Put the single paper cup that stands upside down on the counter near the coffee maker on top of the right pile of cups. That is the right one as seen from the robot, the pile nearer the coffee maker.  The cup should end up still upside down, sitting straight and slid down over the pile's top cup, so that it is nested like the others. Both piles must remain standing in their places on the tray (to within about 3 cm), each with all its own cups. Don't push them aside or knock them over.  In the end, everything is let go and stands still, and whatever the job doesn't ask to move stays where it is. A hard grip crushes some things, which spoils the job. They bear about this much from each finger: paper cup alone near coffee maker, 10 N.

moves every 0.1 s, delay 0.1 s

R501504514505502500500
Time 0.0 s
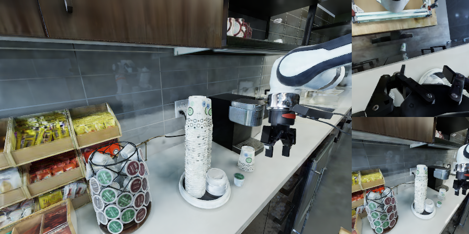C518 R584578357487594469410476465087e642489272

R502507527511505499500
R504511540516507499500
R508514546519509497500
R509513540517508497500
R509513540517508497500
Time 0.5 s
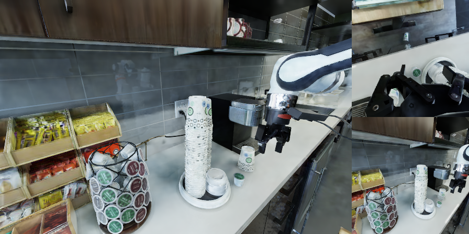C518 R584581370485598486407481468087e642489272

R508513543518509497500
R508511538516508497500
R509512540517508496500
R509512543518509496500
R508511539516508497500
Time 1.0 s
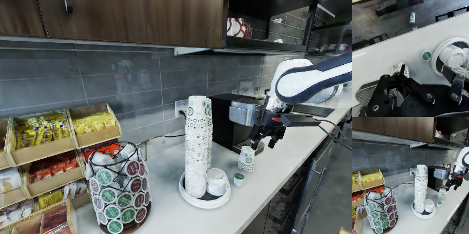C518 R585585385486599508404488473087e639488273

R508512540516508497500
R509513543518509497500
R508512539516508497500
R508512536515507497500
R507510533514507498500
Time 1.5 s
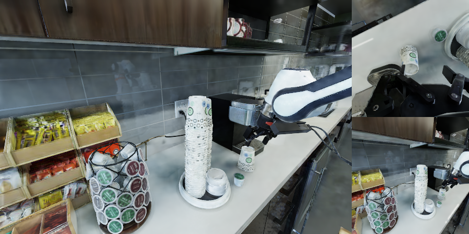C518 R587589400489595529402495480087e634487277

R507508531513506498500
R506508527511506498500
R505506519508504498500
R504505516506503498500
R504503514506503499500
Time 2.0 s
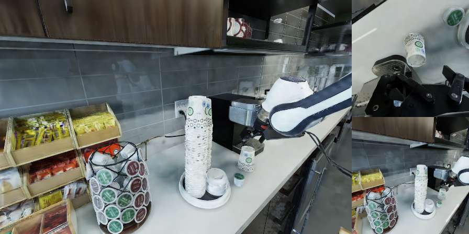C518 R588592408492591541401498486087e630487282

R504502514506503499500
R504502513506503499500
R504503512505503499500
R504503512505503499500
R504503511505502499500
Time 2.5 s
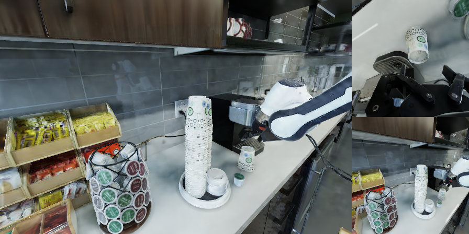C518 R588592412494588547401499488087e627486284

R504502508504502499500
R503501506
R503500504
R502499503
R502499503
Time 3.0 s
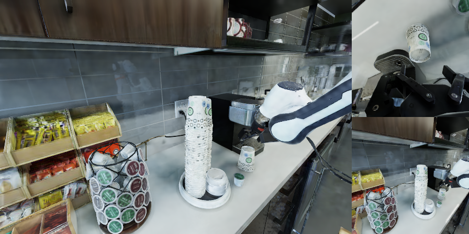C518 R588593414495587549401500490087e626486286

R502499503
R502500502
R502500501
hold
hold
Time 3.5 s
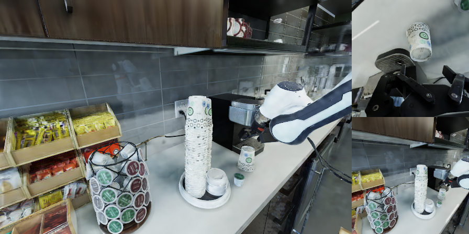C518 R589593415495587550400500490087e626486286

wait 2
R500503500499499500500
R500506501498500500500
R500507501
R500509502497500500500
R500509503497499500500
R500507504497499500500
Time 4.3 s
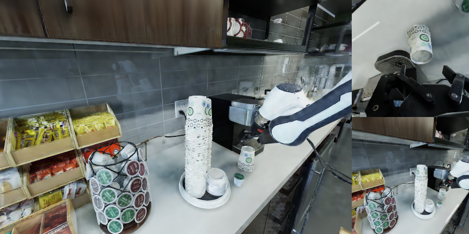C518 R589595414496587548400501490087e625486287

R500507505496499500500
R500507506496499500500
R500506505496499500500
R499507504496499500500
R498508503495499500500
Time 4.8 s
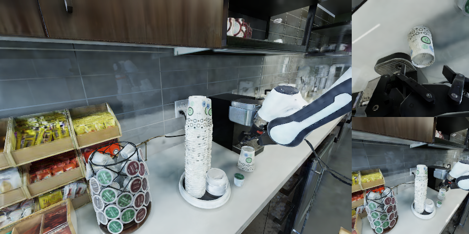C518 R590598415496589546400501491087e625486291

R498507503495499500500
R498508502495499500500
R499508502495498500500
R499507501495498499500
R498508501494498499500
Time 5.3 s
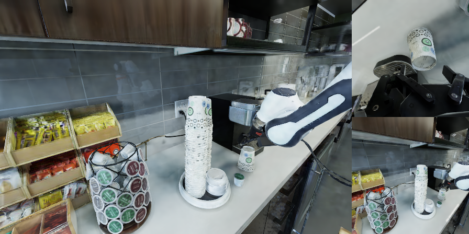C518 R590601416496590544400500491087e624487294

R497508501494498499500
R497507500494499500500
R498508500495499500480
R498508499496499500480
R498508499496498499483
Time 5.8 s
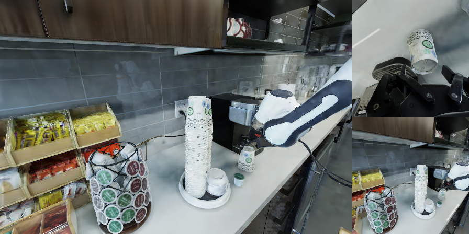C518 R590605416497591541400500491075e624487297

R498508500497498500493
R497508501498498500500
R497508501
R497508502
R498509502
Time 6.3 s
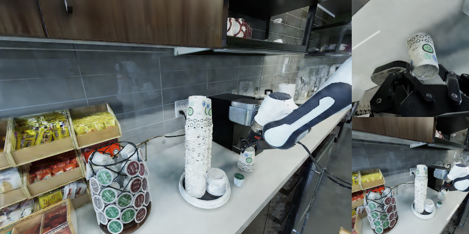C518 R590608416497592540400500491067e623487299

R498508502
R499509502
R499509502
R500508501
R501508501
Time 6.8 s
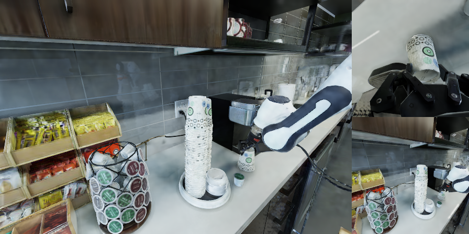C518 R589611416496592539401500490067e623488301

R501508501
R502506501
R502508501
R502509500
R502511500
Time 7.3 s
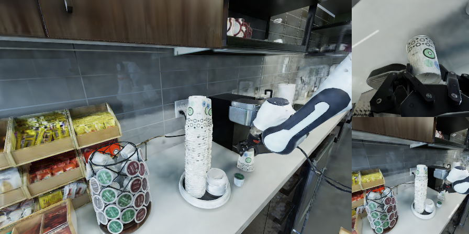C518 R589612416496592540401500489068e622488303

R502514499
R503516499
R503518498
R500500500500500500500
R500500500
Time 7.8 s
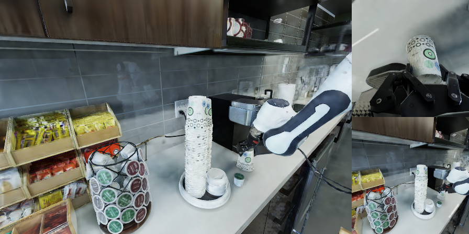C518 R589613417495591541401500489068e622488304

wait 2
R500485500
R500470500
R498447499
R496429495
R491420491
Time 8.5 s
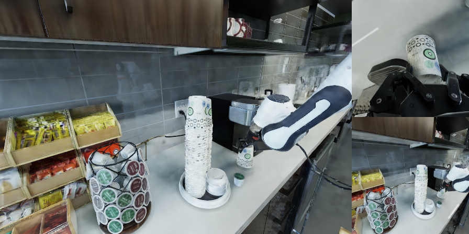C518 R588604419496590542400500491068e623487298

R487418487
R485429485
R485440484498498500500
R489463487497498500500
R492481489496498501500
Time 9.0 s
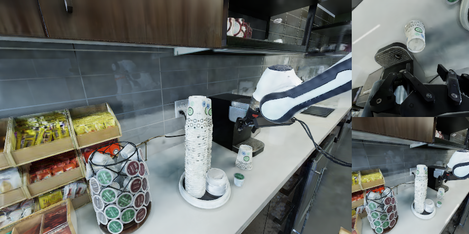C518 R584578417497590544400501491068e627486285

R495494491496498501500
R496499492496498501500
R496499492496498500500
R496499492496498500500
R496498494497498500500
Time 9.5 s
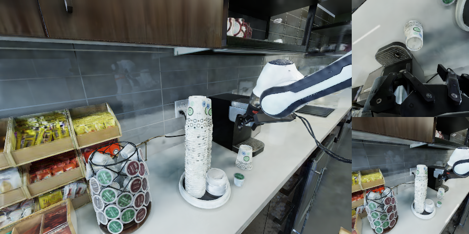C518 R584577416497590543400500491068e628486283

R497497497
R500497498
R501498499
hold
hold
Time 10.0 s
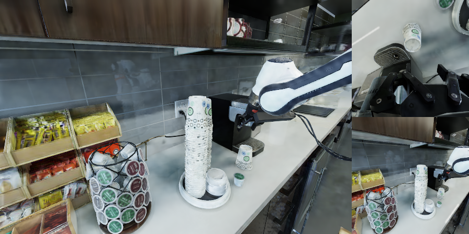C518 R583576415496591541401500489068e628486282

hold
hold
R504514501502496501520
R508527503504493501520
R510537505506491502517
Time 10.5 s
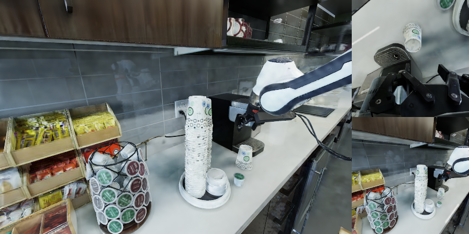C518 R584578415495591541401500487079e628486283

R509541505506491502508
R507538505506491502500
R504531505505493501500
R501522505505494501500
R500517505504495501500
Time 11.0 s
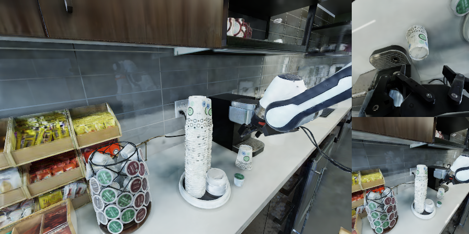C518 R588590416490589544403500477087e629486287

R500514505504496502500
R500513505504497502500
R501513505504497501500
R500513504504497501500
R500513504504497501500
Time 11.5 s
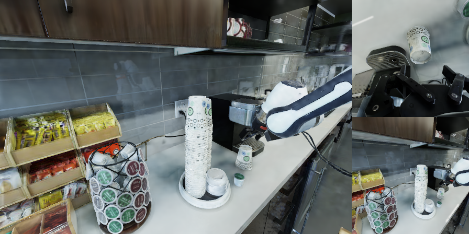C518 R588594416487588546404500473087e629486289

R500512504503497501500
R500510504503498501500
R499507504503499501500
R499504504503500501500
R498503504
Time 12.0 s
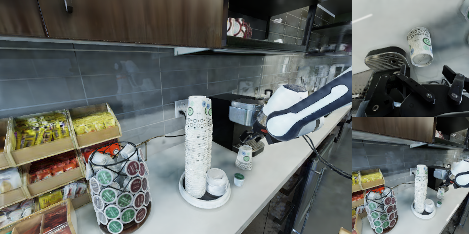C518 R589596416486588546404500471087e629486291

R498503503
R499503503
R499503502
R499503502
hold
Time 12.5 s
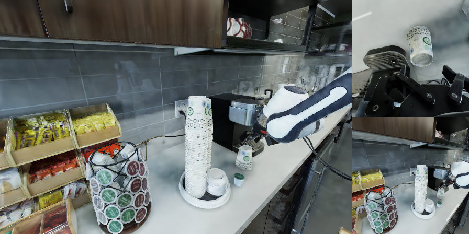C518 R588597417486586548404500471087e628486292

hold
hold
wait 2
R500501501498500500500
R500504503497500499500
R499505504496500499500
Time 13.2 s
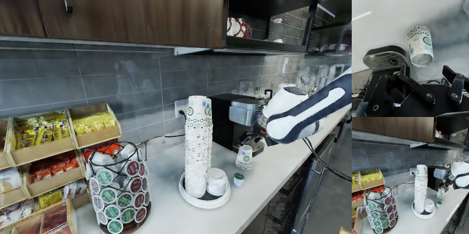C518 R588597417485586548404500471087e628487293

R499507505495499498500
R498509506494499498500
R498508505494499498500
R498509505494499498500
R498509504494499498500
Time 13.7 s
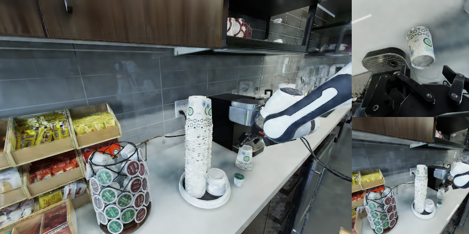C518 R588600419486588545404500472087e627487296

R499509504494499498500
R499509503494499498500
R500510502493499498500
R500509502494498498500
R500509502495498498480
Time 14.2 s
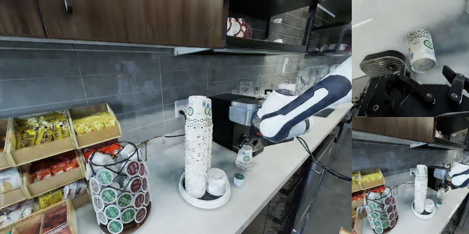C518 R588603419487590541404500472087e625487299

R500509502496498498480
R500509501496499498483
R500509501497499499493
R499509501
R499508501
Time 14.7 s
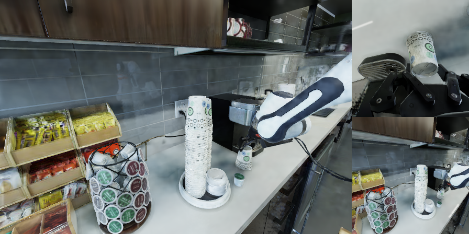C518 R588607419488591539404500472067e624488301

R499508502
R499508503
R499508503
R499509503
R500509503
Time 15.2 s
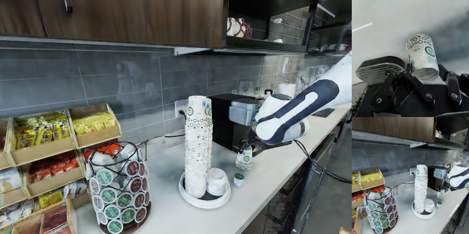C518 R588610419488592538404500472067e623488304

R500508503
R500509503
R500509502
R499507502
R500508501
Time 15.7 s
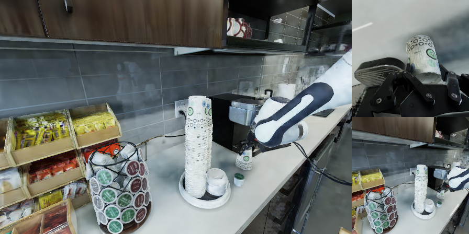C518 R588612420488592538404499472068e622489306

R500510500
R500512500
R500515499
R500517499
R501519498
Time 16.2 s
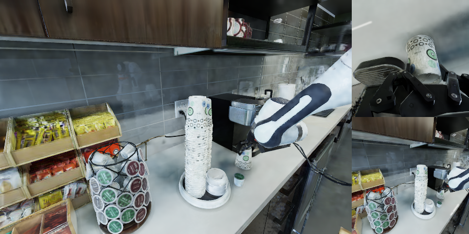C518 R587612420488591539404499472068e622489306

R501521497498499498500
R500500500500500500500
R500500500
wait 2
R500490500
R500479500
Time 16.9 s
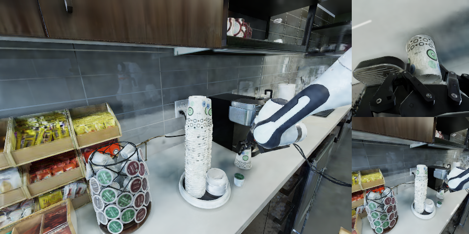C518 R587613421487591540404499472068e622489306

R499462499
R499448497
R497436494499502500500
R496431491499504499500
R493433489499505499500
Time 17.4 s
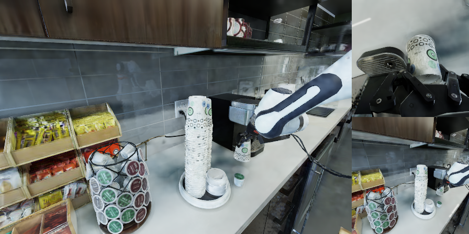C518 R586599422486590541404498472068e625487300

R492438487498505498500
R494447488498505498500
R496455490498505497500
R501471493499504497500
R505484496499503497500
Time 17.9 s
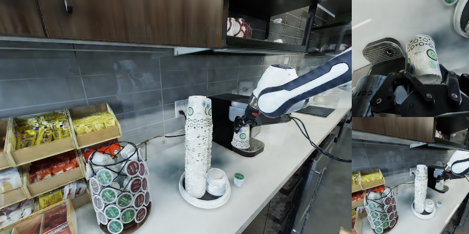C518 R580578419487590542403497476068e629486288

R508494497499502497500
R509497497498502497500
R508498497498502497500
R507497497498502497500
R505496498499501497500
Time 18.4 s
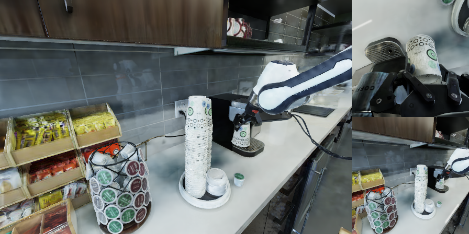C518 R581577419488590541403497477068e630486287

R503496499
R502497499
hold
hold
hold
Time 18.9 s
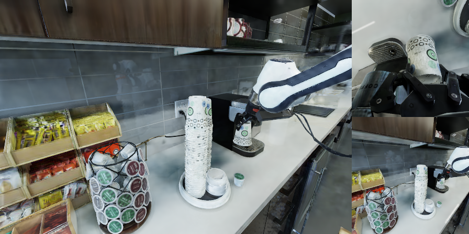C518 R582576419490591541402499478068e629486286

hold
R495488498500501500500
R491474497
R486454495500503500500
R483440493501503501500
R481432492501504501500
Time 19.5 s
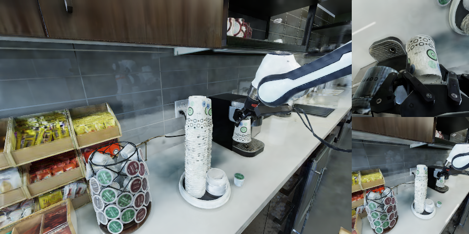C518 R579566417492591541402500480068e630487283

R480430492500504501500
R479431492500504500500
R478432494500504500500
R476433495500503500500
R476434496499503500500
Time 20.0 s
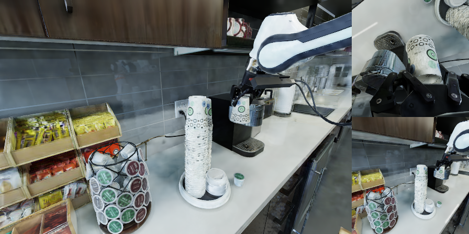C518 R573541413494590542401500486068e631487278

R474434497499503501500
R472435498499503501500
R464440498499503501500
R456445497498503500500
R449460496
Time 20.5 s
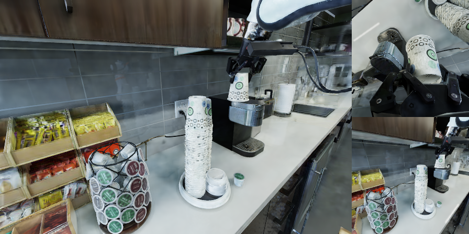C518 R565515407496590543400500491068e628487279

R446472496
R446482496498500501500
R449491496
R453496496
R459500497
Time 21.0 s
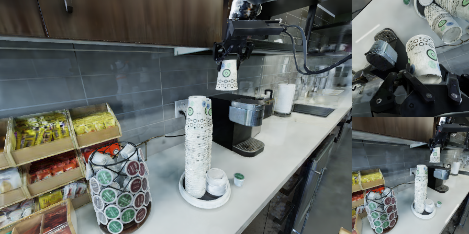C518 R548503401497590543400500494068e623487287

R464501498
R472502501
R475503501
R478504501
R478504501
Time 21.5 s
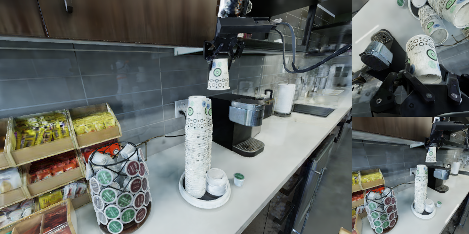C518 R541502399497590543400500495068e620487290

R479505500
R479505500
R479505500
R479505500
R482505501
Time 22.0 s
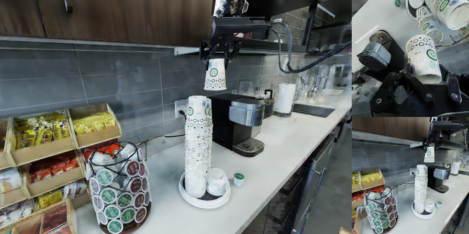C518 R537502398497590543400500495068e619487291

R485505503
R487505503
R488505504
R488505503
R489505503
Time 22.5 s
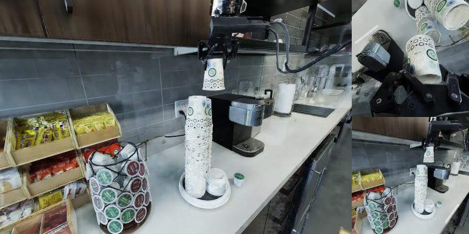C518 R536502398497590543400500495068e618487292

R490505503
R494503503
R497501502
hold
hold
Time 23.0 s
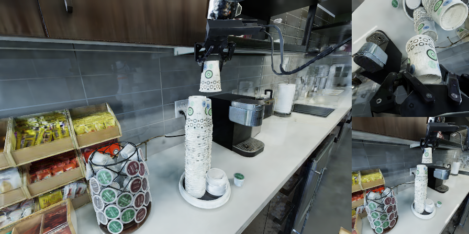C518 R533504399496591542400499493068e617487294

hold
hold
hold
hold
hold
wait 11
